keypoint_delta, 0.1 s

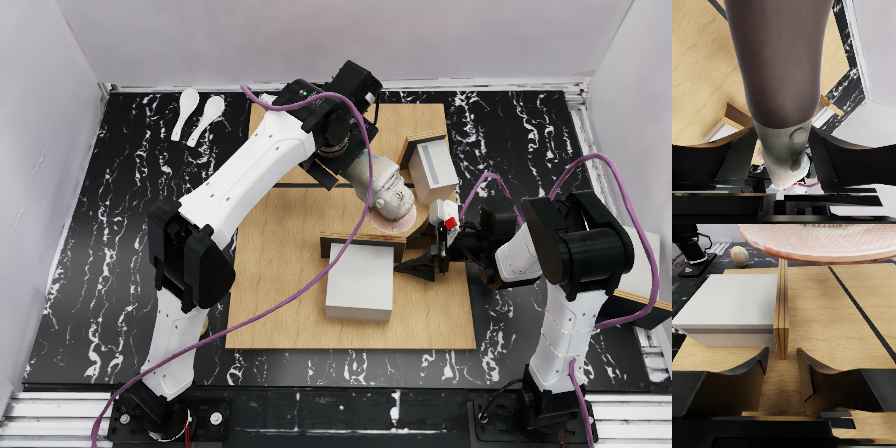R 127 922 484, -99 12 8, 8 0 100, 42. L 20 747 579, 0 86 52, 63 -40 67, 75. Camera 953, 0 86 51, 100 0 0

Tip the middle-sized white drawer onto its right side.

R500500500503500542497500458 L502528499483517470535485526
